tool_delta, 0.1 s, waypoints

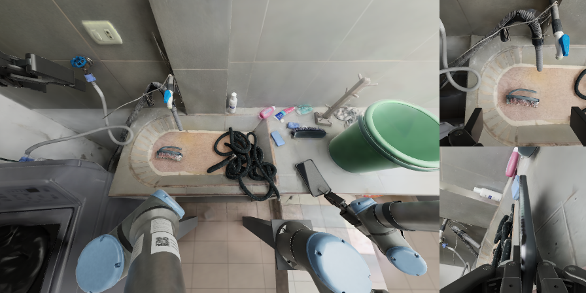R 500 705 88, -60 21 78, 38 93 4, 13. L -357 233 255, 2 89 46, 100 -3 1, 87. Camera 750, 0 91 41, 100 0 0

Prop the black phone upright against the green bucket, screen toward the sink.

R523500503489505483487 L500500500500500500501
